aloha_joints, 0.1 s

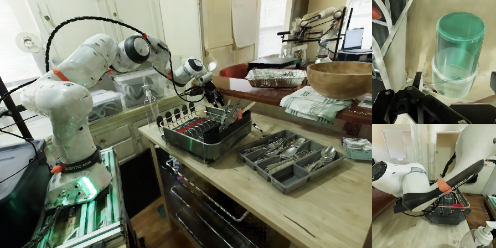R joints 41 61 -20 -62 -23 112 92, 716 238 93, 20 -59 -78, 81 55 -20, 85. Camera 178 -643 496, 30 85 -43, 92 -38 -11
[0.721, 1.065, -0.345, -1.081, -0.395, 1.948, 1.614, 1.00]

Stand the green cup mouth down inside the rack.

[0.686, 1.160, -0.336, -0.967, -0.385, 1.900, 1.564, 1.00]
